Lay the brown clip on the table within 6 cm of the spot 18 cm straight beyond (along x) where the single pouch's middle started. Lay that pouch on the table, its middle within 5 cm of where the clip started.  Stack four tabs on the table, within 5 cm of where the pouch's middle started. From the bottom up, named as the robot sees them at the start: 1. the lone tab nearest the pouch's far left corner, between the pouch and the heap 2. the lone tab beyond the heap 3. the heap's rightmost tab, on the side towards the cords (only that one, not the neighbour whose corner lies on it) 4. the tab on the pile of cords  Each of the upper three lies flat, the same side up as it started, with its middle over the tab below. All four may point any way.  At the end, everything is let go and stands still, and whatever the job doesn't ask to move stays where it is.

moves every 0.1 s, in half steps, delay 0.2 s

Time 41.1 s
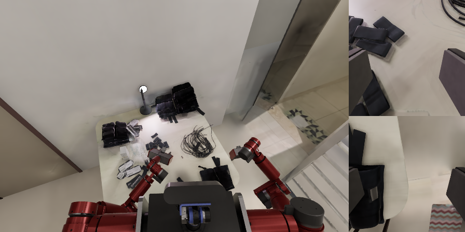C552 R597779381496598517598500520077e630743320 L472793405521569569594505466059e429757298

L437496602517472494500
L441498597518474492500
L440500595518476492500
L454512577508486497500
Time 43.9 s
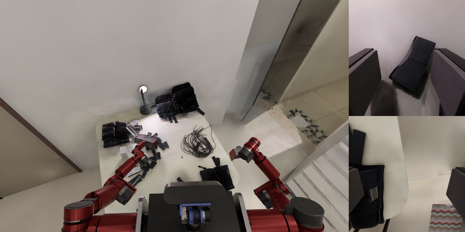C552 R597779381496598517598500520077e630743320 L448803441528559576594500466043e410741325

hold
L500502500
hold
hold
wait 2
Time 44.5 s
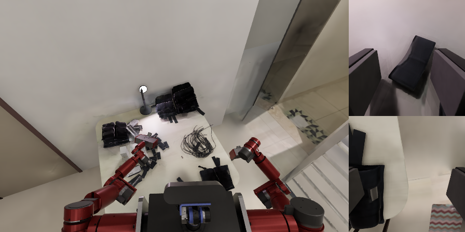C552 R597779381496598517598500520077e630743320 L448804441528559576594500466043e410741325

hold
L500502500
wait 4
L500500500
L500498500
L500498500500500500477
L499498501500500500477
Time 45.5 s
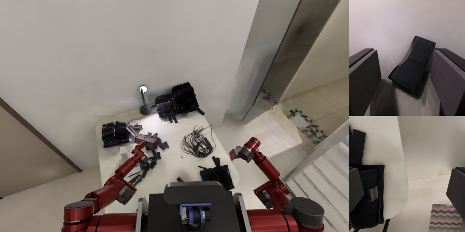C552 R597779381496598517598500520077e630743320 L448803441528559576594500466043e410741325

L500500500500500500493
L500500500500500500495
L500500500500500500495
L500498500500500500495
